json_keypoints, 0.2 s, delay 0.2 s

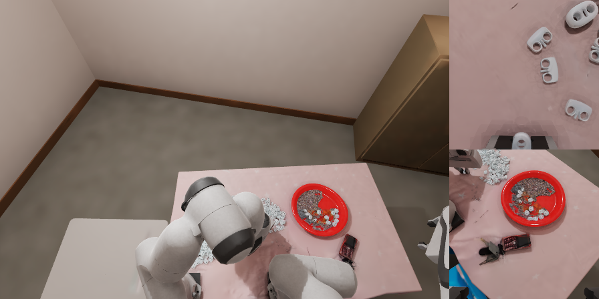R 113 -625 370, 21 24 -95, 74 -67 0, 78. L 197 -101 10, 0 0 -100, 70 -71 0, 12. Camera -107 20 1199, 57 1 -82, -1 -100 -2
{"right": {"points": [86.9, -653.1, 483.5, 76.3, -591.8, 369.7, 149.1, -657.4, 369.8]}, "left": {"points": [197.2, -101.0, 129.5, 208.2, -112.8, 9.5, 185.6, -89.7, 9.5]}}

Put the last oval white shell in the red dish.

{"right": {"points": [86.9, -653.0, 483.5, 76.3, -591.8, 369.8, 149.0, -657.4, 369.8]}, "left": {"points": [200.6, -159.2, 189.2, 206.8, -171.4, 69.2, 192.3, -146.3, 69.3]}}
